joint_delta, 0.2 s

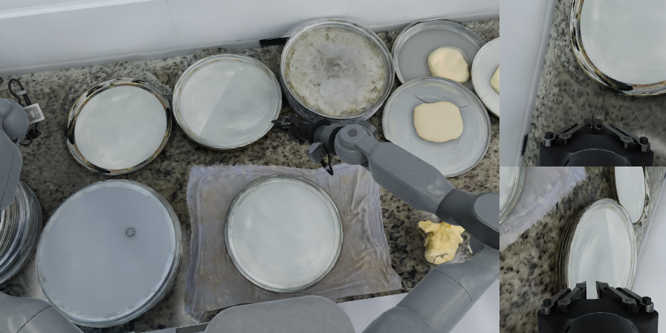R joints 14 31 -72 89 -11 8 -19, 626 -160 131, 55 51 -67, 49 46 75, 17. L joints 144 46 -82 -46 -29 12 41, 710 522 163, 45 13 -88, -85 -24 -47, 0. Camera 110 -14 1284, 32 -4 -95, -13 -99 0

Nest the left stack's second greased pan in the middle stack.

R477579500480493449526501
